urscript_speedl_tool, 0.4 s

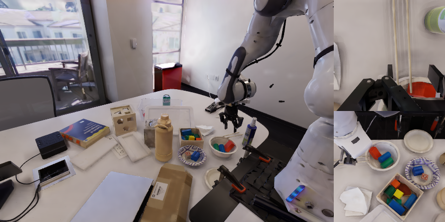R 393 548 801, 16 98 -8, 62 -16 -77, 55. Camera 647, 1 48 88, 100 -2 0

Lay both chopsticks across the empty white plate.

speedl(in_tool([0.006, -0.003, 0.013, 0.00, 0.00, 0.00]), a=5)
rq_move(95)
